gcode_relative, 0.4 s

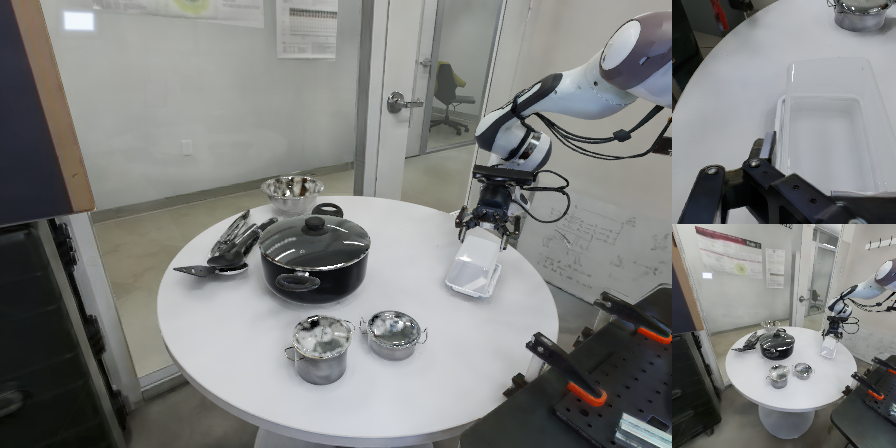R 487 -173 79, -41 78 -47, 89 45 -4, 82. Camera 37 552 518, 74 -51 -45, -56 -83 3

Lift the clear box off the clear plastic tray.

G91 G1 X1.5 Y1.2 Z-4.8 A1.3 B-2.4 C-0.3 S81.9
